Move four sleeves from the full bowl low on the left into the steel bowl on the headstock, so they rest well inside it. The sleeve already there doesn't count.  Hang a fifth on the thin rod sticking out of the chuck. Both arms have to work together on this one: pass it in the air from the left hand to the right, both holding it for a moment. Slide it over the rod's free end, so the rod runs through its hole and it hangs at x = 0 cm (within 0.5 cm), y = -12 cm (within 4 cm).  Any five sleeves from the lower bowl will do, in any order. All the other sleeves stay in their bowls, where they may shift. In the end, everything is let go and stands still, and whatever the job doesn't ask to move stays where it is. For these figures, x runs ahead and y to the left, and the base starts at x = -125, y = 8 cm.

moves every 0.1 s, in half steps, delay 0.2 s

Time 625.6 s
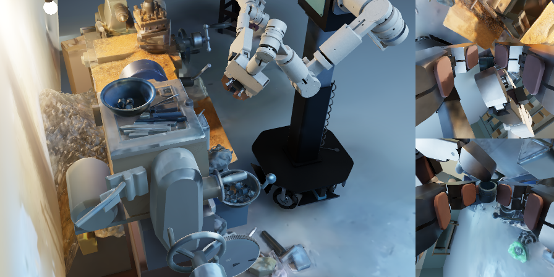C543 R533815667487531406465587533028e552803851 L529816665481578559428448546027e599786634 E500535

hold
hold
hold
hold
hold
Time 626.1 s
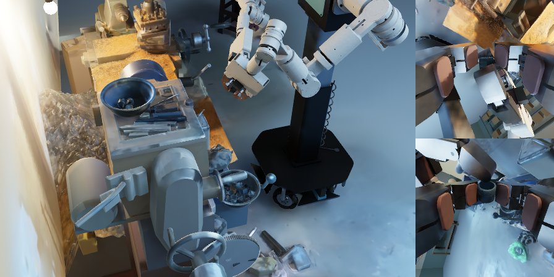C543 R533815666487531406465587533026e552803850 L529816665481578559428448546027e599786634 E500535

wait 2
L500500500500500500540
L500500500500500500540
L500500500500500500540
L500500500500500500536
L500500500500500500518
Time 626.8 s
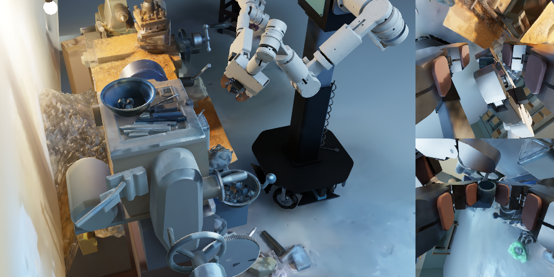C543 R533815666487531406465587533026e552803850 L529816665481578559428448546074e599786634 E500535

hold
hold
hold
hold
hold
